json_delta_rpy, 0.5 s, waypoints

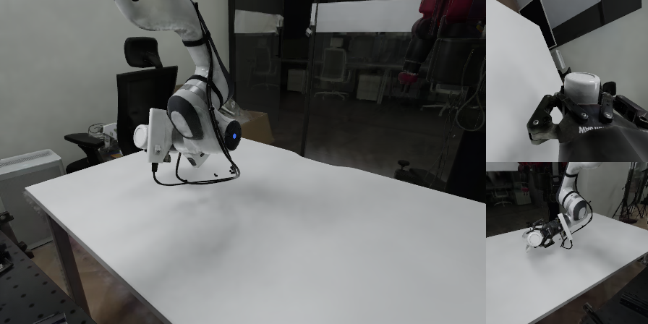R 565 245 147, 4 97 -22, 37 19 91, 74. Camera 51 -462 432, 75 52 -40, 57 -82 1

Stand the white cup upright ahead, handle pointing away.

{"arm": {"position": {"x": 86.7, "y": -98.2, "z": 3.5}, "rotation": {"roll": -11.7, "pitch": -36.9, "yaw": -1.2}, "grip": 0.38}}
